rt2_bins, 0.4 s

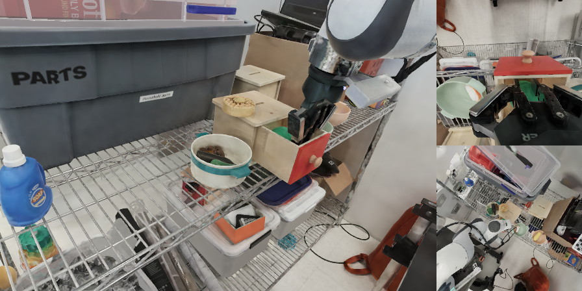R 606 -105 71, 11 0 -99, 0 100 0, 30. Camera 357 382 353, 61 -60 -51, -65 -75 10

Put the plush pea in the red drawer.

0 133 124 128 128 128 128 169
